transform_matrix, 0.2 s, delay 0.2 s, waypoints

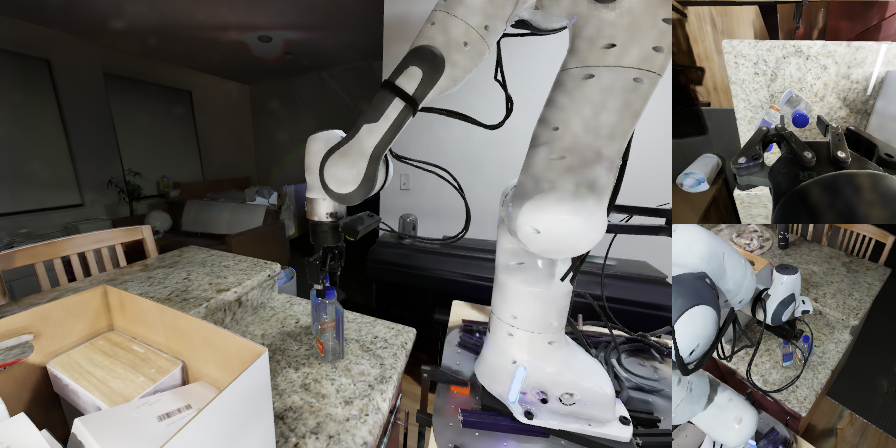R 383 27 180, 0 0 -100, 2 100 0, 60. Camera 108 537 478, 43 -87 -24, -90 -44 -2
matrix: -1.000 0.019 -0.005 0.383 0.019 1.000 0.004 0.027 0.005 0.004 -1.000 0.180; gripper: 0.060

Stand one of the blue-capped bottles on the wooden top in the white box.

matrix: -1.000 0.020 0.000 0.383 0.020 1.000 0.000 0.027 0.000 0.000 -1.000 0.174
